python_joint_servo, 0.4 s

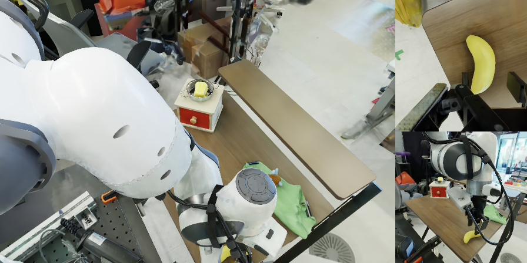R joints -12 35 -3 -125 4 161 2, 526 -141 51, 0 0 -100, 34 94 0, 53. Camera 336 -286 807, 30 55 -78, 88 -47 0
arm.servo_j([-0.202, 0.606, -0.055, -2.188, 0.065, 2.812, 0.038])
arm.gripper.move(0.053)

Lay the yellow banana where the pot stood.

arm.servo_j([-0.204, 0.634, -0.051, -2.181, 0.067, 2.833, 0.037])
arm.gripper.move(0.054)
